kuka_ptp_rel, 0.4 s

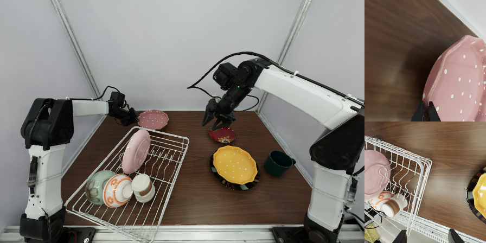R joints 36 114 123 -82 -23 40, 306 -100 239, -1 47 -88, -3 -88 -47, 43. L joints -7 129 97 -21 16 -38, 561 284 60, 55 -34 -76, 26 -80 55, 4. Camera -87 6 582, 77 0 -63, 0 -100 0

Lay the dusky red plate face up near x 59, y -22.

R: PTP_REL {A1 0.00, A2 -0.01, A3 0.33, A4 0.04, A5 -0.06, A6 0.01}
R: GRIP(44.3)
L: PTP_REL {A1 0.13, A2 -0.19, A3 -0.64, A4 0.59, A5 -0.20, A6 -0.11}
L: GRIP(0.0)
